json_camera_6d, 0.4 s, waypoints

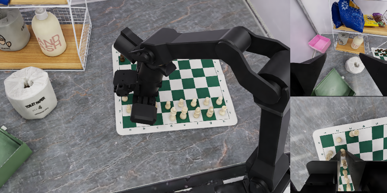R -9 20 801, -18 52 83, 8 -84 54, 8. L -399 -111 570, -17 -28 95, 98 -17 12, 86. Camera 712, 1 -55 -84
{"right": {"position": [-0.009, 0.020, 0.801], "rotation": [-0.981, -0.161, -0.108, 0.078, -0.836, 0.543], "gripper": 0.008}, "left": {"position": [-0.399, -0.111, 0.570], "rotation": [-0.130, -0.945, -0.301, 0.977, -0.174, 0.125], "gripper": 0.086}}

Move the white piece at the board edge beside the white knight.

{"right": {"position": [-0.010, 0.022, 0.804], "rotation": [-0.981, -0.161, -0.109, 0.078, -0.837, 0.542], "gripper": 0.023}, "left": {"position": [-0.399, -0.111, 0.570], "rotation": [-0.129, -0.945, -0.302, 0.977, -0.173, 0.124], "gripper": 0.086}}
